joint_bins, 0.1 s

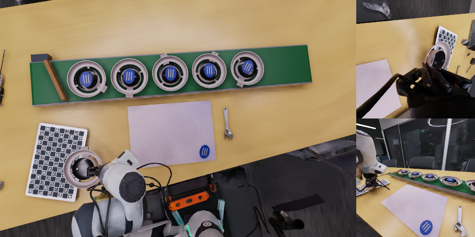R joints 5 1 45 -146 55 160 4, 330 402 83, 1 46 -89, 9 88 46, 7. Camera 459 171 893, 5 -10 -99, -8 -99 9

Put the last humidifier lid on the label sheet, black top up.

124 123 117 124 126 119 117 0
